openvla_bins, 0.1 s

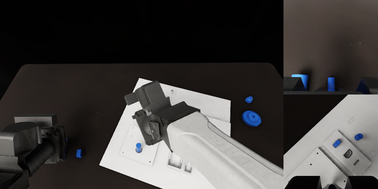R 30 140 540, -19 20 96, 90 -36 26, 9. L -262 171 549, 0 -18 98, 100 0 0, 33. Camera 559, -1 -59 -80

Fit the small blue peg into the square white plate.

129 130 127 138 125 132 0 128 128 128 128 128 128 119
